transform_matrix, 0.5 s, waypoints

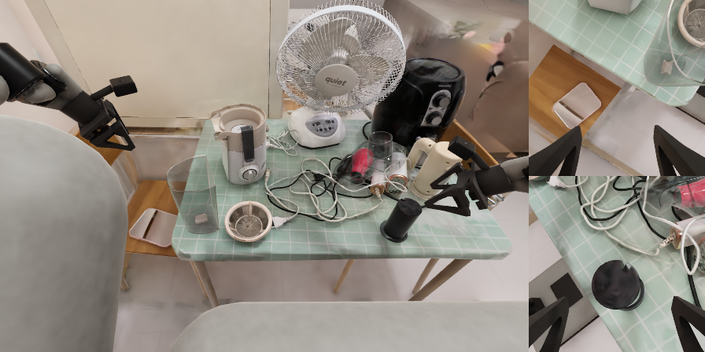R 451 -336 169, 30 61 -74, 80 -58 -16, 83. L 543 374 259, 23 -38 -90, -85 -53 1, 57. Base. Camera 63 59 632, 70 0 -72, -1 -100 0
right matrix: 0.528 0.796 0.296 0.451 0.540 -0.584 0.606 -0.336 0.656 -0.160 -0.738 0.169; gripper: 0.083
left matrix: 0.480 -0.847 0.227 0.543 -0.758 -0.531 -0.378 0.374 0.441 0.009 -0.897 0.259; gripper: 0.057
base: 0.000 0.000 0.000

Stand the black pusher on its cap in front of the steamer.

right matrix: 0.529 0.795 0.297 0.447 0.542 -0.586 0.603 -0.343 0.653 -0.159 -0.741 0.177; gripper: 0.084
left matrix: 0.480 -0.847 0.227 0.543 -0.758 -0.531 -0.378 0.374 0.441 0.010 -0.897 0.260; gripper: 0.058
